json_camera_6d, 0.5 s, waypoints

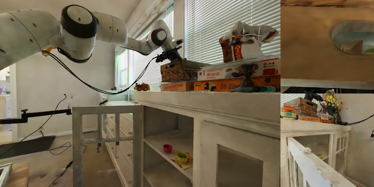R 282 -138 757, 54 80 27, -48 3 88, 22. Camera 394, 0 -100 -3
{"arm": {"position": [0.282, -0.138, 0.757], "rotation": [-0.690, 0.605, -0.397, -0.480, 0.027, 0.877], "gripper": 0.022}}

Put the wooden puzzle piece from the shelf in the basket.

{"arm": {"position": [0.285, -0.138, 0.761], "rotation": [-0.679, 0.627, -0.382, -0.479, 0.016, 0.878], "gripper": 0.000}}
